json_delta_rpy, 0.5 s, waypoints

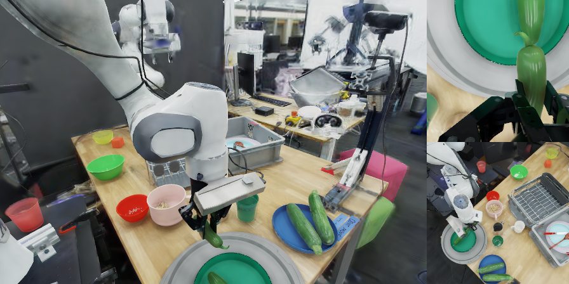R 424 -202 125, -7 -1 -100, -99 10 7, 26. Camera 241 -523 534, 50 75 -43, 82 -58 -5

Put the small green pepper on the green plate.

{"arm": {"position": {"x": 24.8, "y": -89.2, "z": -44.7}, "rotation": {"roll": 3.5, "pitch": -4.1, "yaw": 4.9}, "grip": 0.28}}
